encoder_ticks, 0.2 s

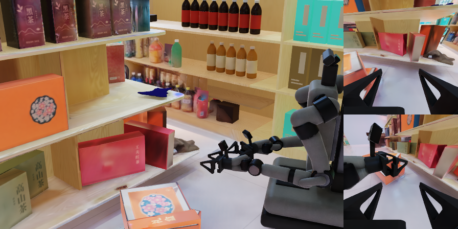R joints 34 32 -20 -133 1 2 -18, 424 11 158, 72 69 -11, 69 -72 -1, 89. L joints 31 12 -9 -125 -3 6 -2, 532 125 166, 99 -15 -7, -15 -99 0, 89. Torso joints 46. Base. Camera 137 1733 1002, 32 -88 -34, -94 -34 0
2433,2418,1821,537,2059,2076,1848,89,2404,2184,1948,627,2017,2114,2024,89,46,0,0,2048

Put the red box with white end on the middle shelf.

2433,2418,1821,537,2059,2076,1848,89,2404,2184,1948,627,2017,2114,2024,89,46,8,-6,2047
